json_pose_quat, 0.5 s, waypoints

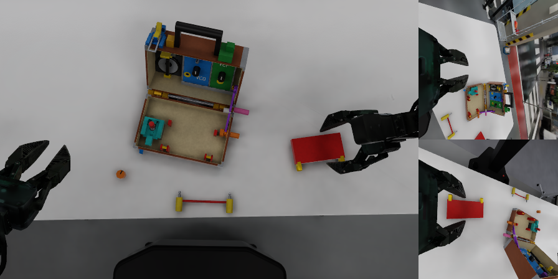R 434 -277 26, -7 50 -87, 99 16 1, 72. L 395 273 187, 70 -16 -70, -24 -97 -1, 30. Camera 303 -1 843, 17 -1 -98, 2 -100 2
{"right": {"position": [0.434, -0.277, 0.026], "rotation": [0.195, -0.624, -0.737, -0.171], "gripper": 0.072}, "left": {"position": [0.395, 0.273, 0.187], "rotation": [0.040, 0.915, -0.113, 0.385], "gripper": 0.030}}

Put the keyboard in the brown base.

{"right": {"position": [0.433, -0.268, 0.013], "rotation": [0.196, -0.624, -0.737, -0.173], "gripper": 0.068}}
